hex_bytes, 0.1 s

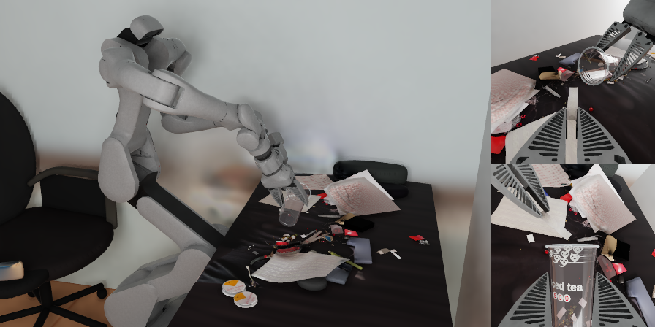R 164 767 1712, 44 84 31, 86 -30 -42, 78. L 168 782 1881, 43 55 -72, -87 2 -50, 17. Camera 860, 0 34 94, 100 0 0

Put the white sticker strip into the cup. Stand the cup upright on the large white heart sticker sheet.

80882B80C7CC87A7355B480D8347CC82F7F57E5DEB
